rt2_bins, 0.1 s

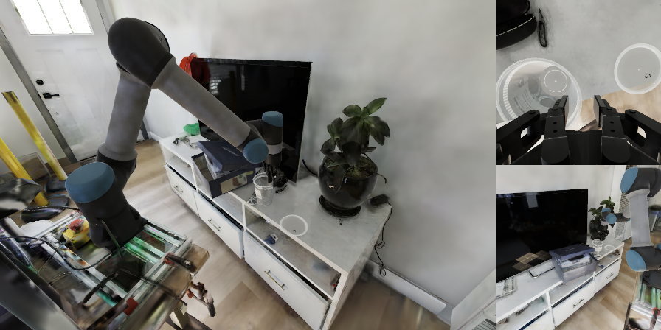R 371 477 674, 1 1 -100, 83 -56 0, 31. Camera 641 -186 1200, -43 73 -52, 88 48 -5

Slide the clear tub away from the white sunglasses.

0 128 128 127 128 128 128 164
